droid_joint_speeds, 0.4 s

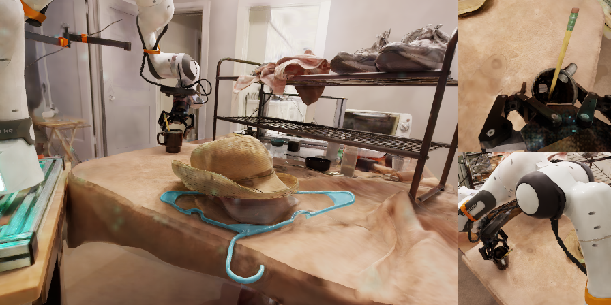R joints 22 40 17 -96 -18 103 -5, 449 286 65, -32 -40 -86, -79 62 1, 89. Camera 188 -662 245, 47 85 -23, 88 -46 7

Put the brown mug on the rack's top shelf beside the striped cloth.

[-0.03, -0.05, 0.01, -0.11, 0.00, 0.15, 0.00, 0.00]
